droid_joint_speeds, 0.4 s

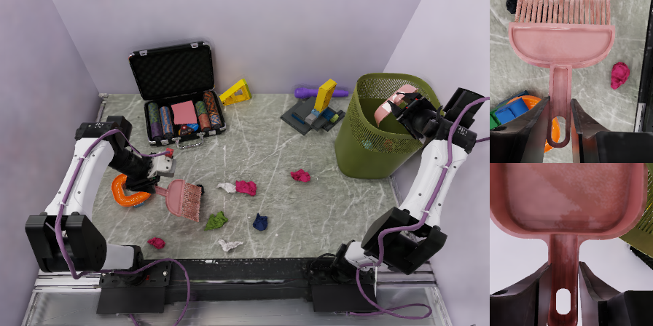R joints -35 79 85 -43 -30 112, 374 -427 363, 85 1 -52, -39 67 -63, 26. L joints 0 78 71 -85 32 91, 209 244 181, -3 -54 -84, -100 2 2, 21. Camera -180 9 947, 52 -3 -85, -2 -100 3

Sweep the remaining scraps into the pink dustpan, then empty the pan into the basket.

[0.00, 0.00, 0.00, 0.00, 0.00, 0.00, 1.00, 0.05, -0.07, -0.04, -0.05, -0.04, 0.05, 1.00]
